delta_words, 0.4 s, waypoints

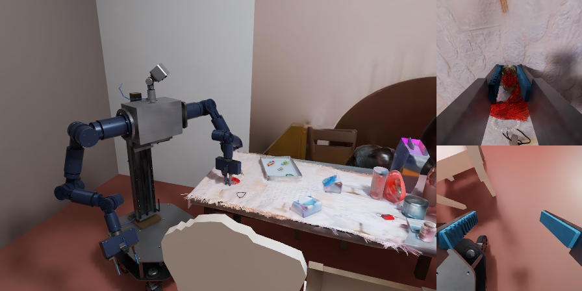R -422 989 1060, 32 89 -32, -70 -1 -72, 92. L 61 835 1597, 1 100 0, -82 1 57, 22. Base. Head 46 52. Camera 847, 0 34 94, 100 0 0

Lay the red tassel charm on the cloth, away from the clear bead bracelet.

R right 0 L up 62 near 1 tipaway 0 close 22 B500500500 E500500
